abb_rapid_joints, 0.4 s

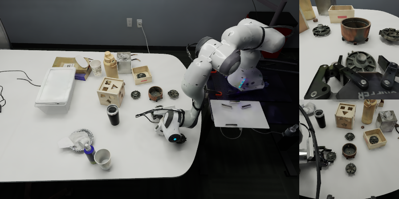R joints 39 73 -2 -89 -59 106 -20, 497 125 15, 22 -89 -40, -97 -24 0, 88. Camera 533 977 1140, 3 -64 -77, -100 -4 0
MoveAbsJ [38.9,72.9,-2.2,-88.5,-59.5,105.9,-19.6], vmax, fine, tool0;
g_MoveTo 87.6;

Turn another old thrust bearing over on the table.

MoveAbsJ [38.9,73.1,-2.2,-88.0,-59.5,105.9,-19.6], vmax, fine, tool0;
g_MoveTo 87.4;
